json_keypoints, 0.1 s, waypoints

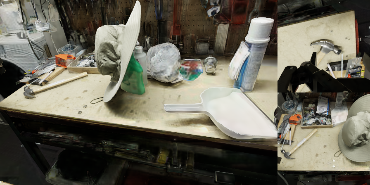R 404 112 160, 15 3 -99, 21 98 6, 81. Camera -21 -613 430, 77 28 -57, 28 -95 -9
{"arm": {"points": [385.8, 107.8, 278.5, 393.5, 62.1, 156.8, 414.2, 160.9, 163.1]}}

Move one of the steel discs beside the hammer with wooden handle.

{"arm": {"points": [384.9, 68.8, 266.5, 396.6, 26.4, 145.3, 413.6, 118.8, 151.3]}}
